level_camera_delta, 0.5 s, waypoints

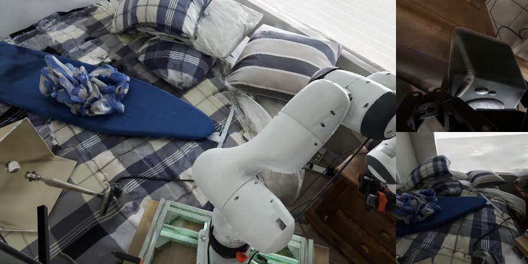R 682 1041 497, 17 90 40, -92 0 38, 78. Camera 1067, -1 81 59, 100 1 0

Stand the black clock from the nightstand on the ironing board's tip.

R447377505503468501459
